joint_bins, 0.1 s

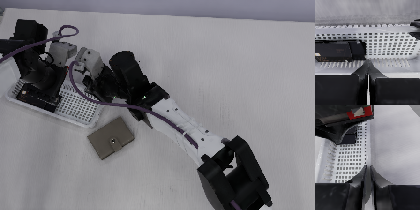R joints 41 152 125 3 -29 -13, 469 207 49, 27 89 -37, 95 -30 -2, 8. L joints -2 123 101 -56 3 16, 429 292 48, 19 -7 -98, -31 -95 1, 0. Camera 138 0 752, 38 2 -92, 5 -100 0

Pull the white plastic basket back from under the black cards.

128 128 128 128 128 128 0 128 129 124 133 128 128 0
